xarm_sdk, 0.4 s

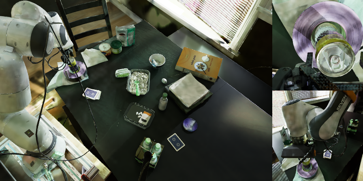R 437 353 144, 2 -1 -100, 80 59 1, 71. Camera 82 -510 1086, 40 34 -85, 64 -76 0
arm.set_servo_cartesian([436.7, 353.1, 144.1, 179.7, 1.1, 126.5])
arm.set_gripper_position(683)

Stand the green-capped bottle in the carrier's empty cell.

arm.set_servo_cartesian([447.9, 303.7, 202.4, 180.4, 1.5, 124.8])
arm.set_gripper_position(466)
